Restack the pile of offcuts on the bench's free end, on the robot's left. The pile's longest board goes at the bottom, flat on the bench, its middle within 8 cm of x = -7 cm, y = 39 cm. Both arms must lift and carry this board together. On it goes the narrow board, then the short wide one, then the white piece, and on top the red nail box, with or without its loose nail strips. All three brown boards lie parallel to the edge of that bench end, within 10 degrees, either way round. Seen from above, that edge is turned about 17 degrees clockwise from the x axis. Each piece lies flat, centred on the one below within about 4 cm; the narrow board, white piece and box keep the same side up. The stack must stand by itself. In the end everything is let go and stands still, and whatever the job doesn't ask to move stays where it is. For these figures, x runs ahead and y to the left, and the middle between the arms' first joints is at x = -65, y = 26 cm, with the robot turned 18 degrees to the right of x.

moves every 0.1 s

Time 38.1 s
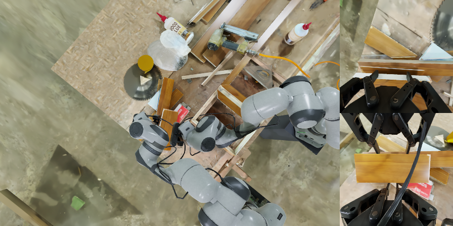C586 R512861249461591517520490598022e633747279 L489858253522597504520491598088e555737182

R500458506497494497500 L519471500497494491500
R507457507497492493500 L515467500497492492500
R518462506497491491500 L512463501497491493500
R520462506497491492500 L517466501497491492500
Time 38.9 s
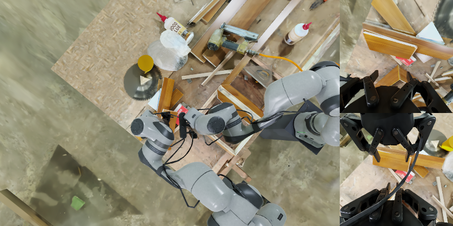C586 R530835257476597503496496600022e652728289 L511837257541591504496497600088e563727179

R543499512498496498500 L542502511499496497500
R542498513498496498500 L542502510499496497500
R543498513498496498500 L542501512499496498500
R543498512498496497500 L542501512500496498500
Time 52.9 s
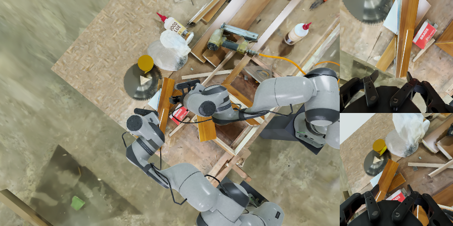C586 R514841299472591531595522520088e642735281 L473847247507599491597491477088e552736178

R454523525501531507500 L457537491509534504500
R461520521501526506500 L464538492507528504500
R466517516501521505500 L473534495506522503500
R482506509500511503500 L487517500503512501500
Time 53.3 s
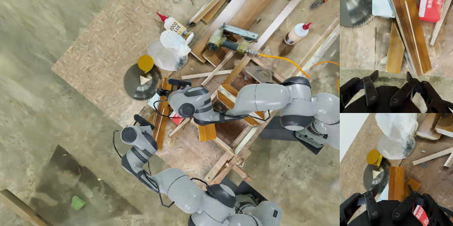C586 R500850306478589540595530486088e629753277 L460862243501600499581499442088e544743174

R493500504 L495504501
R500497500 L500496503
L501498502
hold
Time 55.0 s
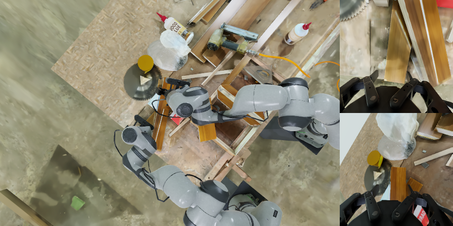C586 R499849307478589541594530486088e628755277 L458875245500600501580500441088e540753177

L489504513
L488501515
L486498516
L487499516
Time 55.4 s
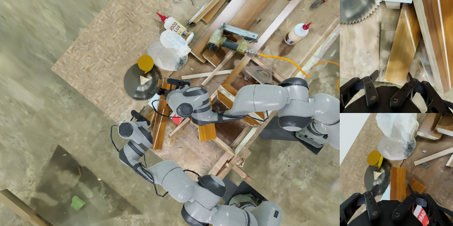C586 R499849307478589541594530486088e628755277 L453876252500600500581500441088e539761181

L487500516
L488500517
L492485510
L497471504
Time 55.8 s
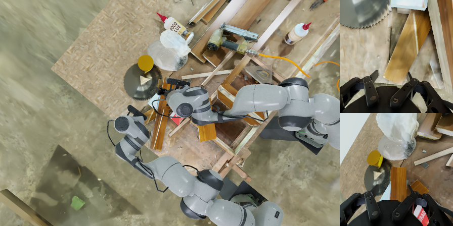C586 R499849307478589541594530486088e628755277 L449873257500600500581501441088e539767184

L511463491502497501500
L514478489503496501500
L523482483505494502500
L529488481508490502500
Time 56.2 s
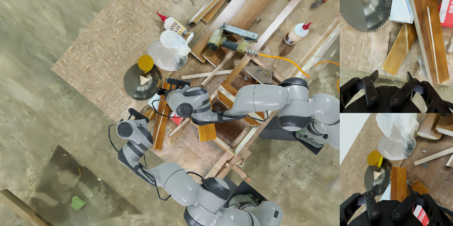C586 R499849307478589541594530486088e628755277 L455862253497600506585506448088e542751178

L532490480507491502500
L537496475508489503500
L526499484507491503500
L537496476509489504500
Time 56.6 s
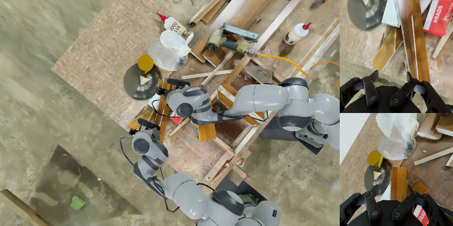C586 R499849307478589541594530486088e628755277 L467860245491598516591514462088e550733170

L525495484506491502500
L537496475508489504500
L536494477509487503500
L543495472510488504500
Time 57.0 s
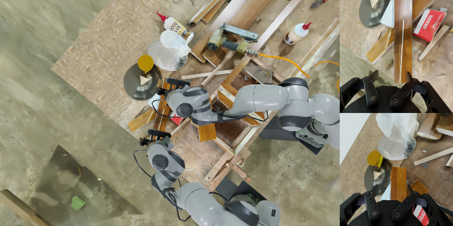C586 R499849307478589541594530486088e628755277 L481858235483595525596522481088e559723164

L523496484505493502500
L506499497
L497500503
hold
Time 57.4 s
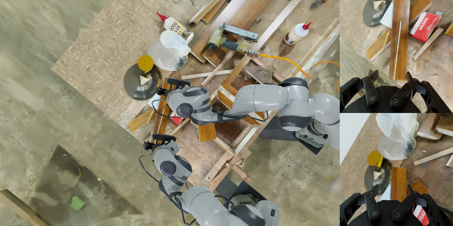C586 R499849307478589541594530486088e628755277 L485857233481594527596524485088e562720162

L501501498
hold
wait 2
R502512498 L502511498
R504524497 L504522497500501500500
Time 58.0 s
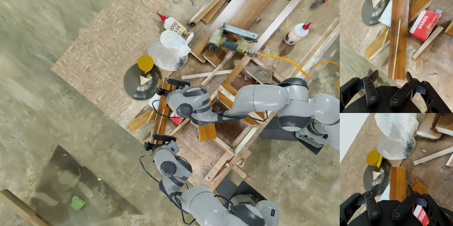C586 R499852306478589541594530485088e628756277 L485860232481594527596524485088e561721162

R503529498 L502528499
R501524501501501501500 L499523501
R499516504 L497516503
R496514504 L497514505
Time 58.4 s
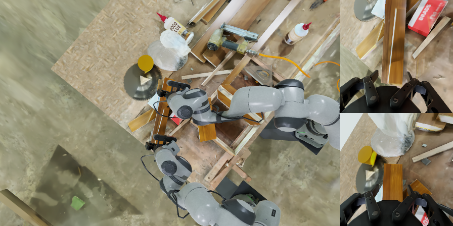C586 R500862307479588542594530485088e626760276 L486869233481594527596524484088e556725165

R497508504 L498509504
R498502502 L498503501
R500498499
hold
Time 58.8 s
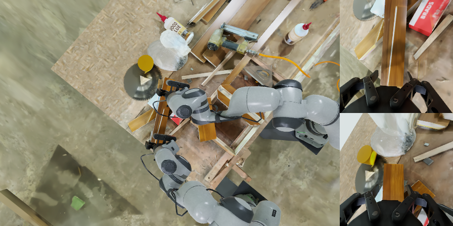C586 R499863307478588542594531485088e626762276 L485870233481594527596524484088e555727166

hold
hold
hold
hold
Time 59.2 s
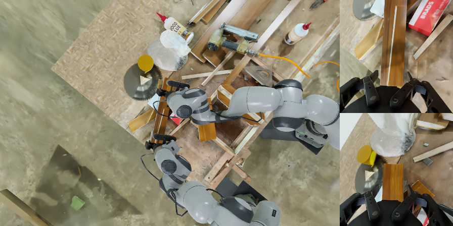C586 R500863307478588542594530485088e626762276 L485870233481594527596524484088e555727166

hold
hold
hold
R500500500499500500460 L500500500500501500460
R500500500499500500460 L500500500500501500460
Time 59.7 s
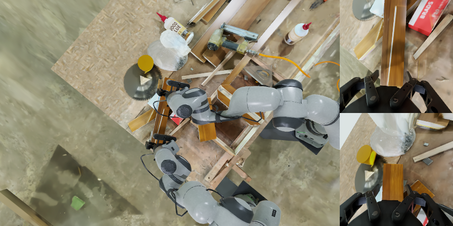C586 R500863307478588541594530485080e626762276 L485870233481594527596524484080e555727166

R500500500500500500460 L500500500500500500460
R499500500500500500460 L500500501500500500460
R500500499500500500460 L501500501500500500460
R500500499500500500460 L501500501500500500460
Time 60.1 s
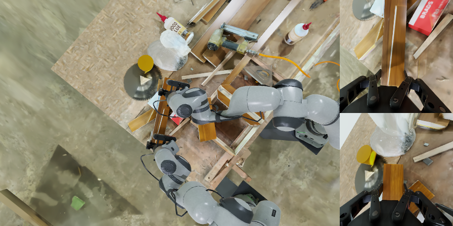C586 R500863307478588541594530485065e626761277 L485870233481594527596524484069e555726165

R499490498500499500460 L503490499500499500460
R498480497500498500490 L504481497
R496473489500493499490 L515474487500494498490
R494476481499489497490 L524475479500489497490
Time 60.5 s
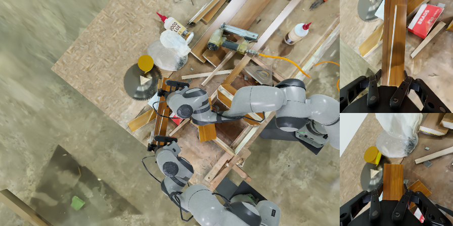C586 R498855305476588540595529492065e627758276 L489863229481595526597522490069e562721163

R490487471499483496490 L537484469500483497490
R486495467499480496490 L543490467499480497490
R485502462498478496490 L547496468500477497490
R483505460498477496490 L546498470500477497490
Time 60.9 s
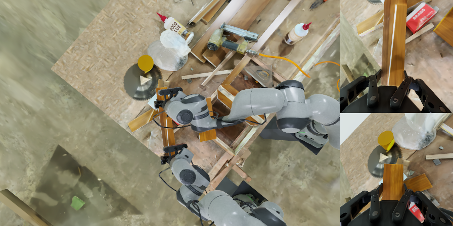C586 R493853290471590531595523522065e626759274 L508860215480596518596516521069e577712161

R484506456498477496490 L545498474500477497490
R484505454498477495490 L544497476499477497490
R485505451499477495490 L543496479499477496490
R486506447499476495490 L544495480499476496490e519490467
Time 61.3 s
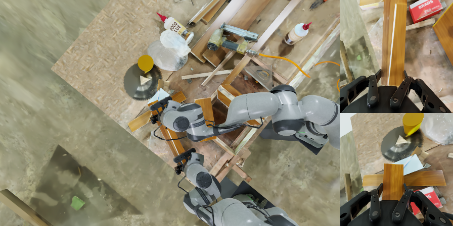C586 R486855271468593520583518552066e624766271 L526861205482598510586511551069e588707155

R490510442499476495490 L546497481500475497490e519492468
R493513440498477495490 L545498483500475497490e519493471
R498519444498482495490 L537507482500479498490e510497485
R501523451499487496490 L527513481500484498490
